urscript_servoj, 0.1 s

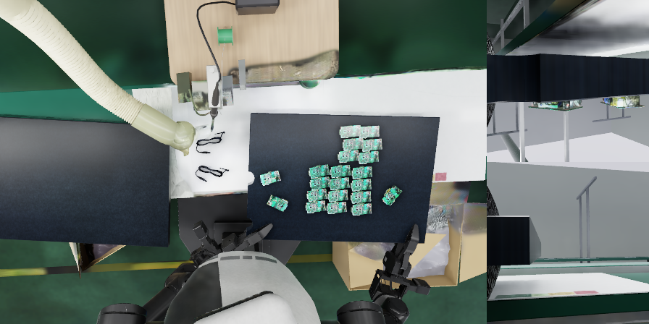R joints 42 -12 -35 -54 -98 33 77, 66 -537 73, 96 -27 7, 7 -1 -100, 29. L joints 35 23 -44 -87 73 -5 -47, 72 -85 70, 56 -83 3, -5 1 100, 28. Camera 453 -4 1176, -16 0 -99, -1 -100 0
servoj([0.7273, -0.2166, -0.6194, -0.9373, -1.7047, 0.5808, 1.3388]) # right
rq_move(176) # right
servoj([0.6165, 0.3959, -0.7763, -1.5203, 1.2744, -0.0879, -0.8117]) # left
rq_move(177) # left

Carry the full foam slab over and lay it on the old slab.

servoj([0.7362, -0.2312, -0.5933, -0.9018, -1.6725, 0.5887, 1.3987]) # right
rq_move(255) # right
servoj([0.6418, 0.4175, -0.7729, -1.5198, 1.2715, -0.1076, -0.8328]) # left
rq_move(255) # left
